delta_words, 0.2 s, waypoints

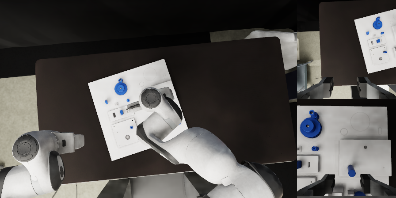R 10 1190 105, 0 100 4, 95 -1 32, 40. L -323 994 -54, -2 100 1, 100 2 7, 37. Camera 1285, 0 99 10, 100 0 0

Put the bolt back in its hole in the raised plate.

R left 47 up 14 near 65 tipnear 2 cw 1 open 1 L right 0 close 1
